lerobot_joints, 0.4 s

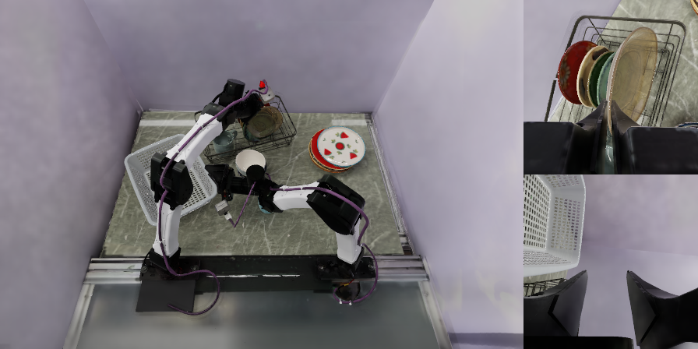R joints 54 111 57 50 -27 -96, 281 168 206, 15 99 -6, -8 7 99, 49. L joints -27 124 119 -28 13 32, 529 12 238, 63 -58 -52, -78 -53 -35, 6. Camera -178 3 969, 51 -2 -86, -1 -100 1
{"right_j1.pos": 54.4, "right_j2.pos": 110.7, "right_j3.pos": 57.2, "right_j4.pos": 50.1, "right_j5.pos": -26.6, "right_j6.pos": -96.0, "right_grip.pos": 53, "left_j1.pos": -27.0, "left_j2.pos": 123.7, "left_j3.pos": 119.4, "left_j4.pos": -28.2, "left_j5.pos": 13.5, "left_j6.pos": 32.4, "left_grip.pos": 6}

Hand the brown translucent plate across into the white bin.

{"right_j1.pos": 54.4, "right_j2.pos": 110.7, "right_j3.pos": 57.2, "right_j4.pos": 50.1, "right_j5.pos": -26.6, "right_j6.pos": -96.0, "right_grip.pos": 52, "left_j1.pos": -18.7, "left_j2.pos": 119.1, "left_j3.pos": 128.9, "left_j4.pos": -47.8, "left_j5.pos": 22.2, "left_j6.pos": 28.4, "left_grip.pos": 0}
